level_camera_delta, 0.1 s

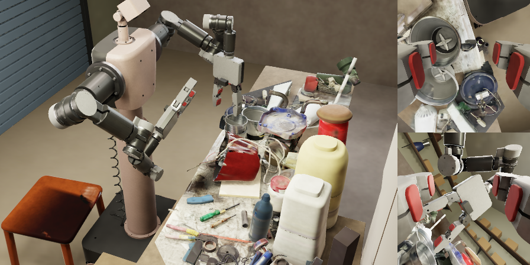R -27 1000 1824, 55 -51 66, 6 -76 -65, 106. L 130 1134 1859, 0 100 0, -72 0 70, 106. Camera 1310, 0 56 83, 100 0 0

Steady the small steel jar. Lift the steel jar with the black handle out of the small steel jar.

R506505499500501502500 L500500500500500500501
